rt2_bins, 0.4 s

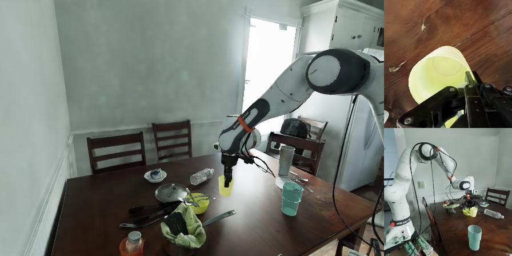R 568 -240 131, 3 -3 -100, -54 84 -4, 4. Camera 190 546 622, 59 -77 -24, -79 -61 3

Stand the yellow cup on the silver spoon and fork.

0 154 164 137 131 128 128 254
